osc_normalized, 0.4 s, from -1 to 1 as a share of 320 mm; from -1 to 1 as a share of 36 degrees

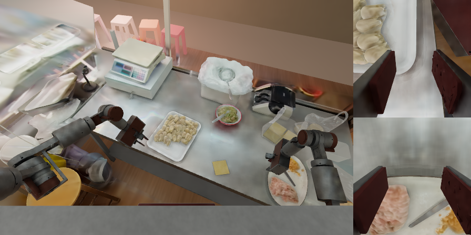R 385 -496 91, 0 0 -100, 88 -48 0, 48. L 525 188 95, -4 -46 -89, -85 48 -21, 33. Base. Camera 62 1 960, 59 0 -81, 0 -100 0

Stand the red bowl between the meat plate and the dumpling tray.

[-0.001, -0.001, -0.001, 0.000, 0.000, 0.000, 0.36, 0.000, 0.000, 0.000, 0.000, 0.000, 0.000, 0.19, 0.000, 0.000, 0.000]
